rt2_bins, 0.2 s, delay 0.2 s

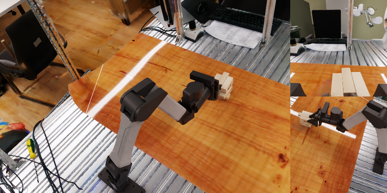R 551 -73 70, 99 7 -8, 7 -100 -1, 42. Camera -165 -516 1002, 41 53 -74, 63 -76 -19

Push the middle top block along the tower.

0 128 128 128 128 128 128 110
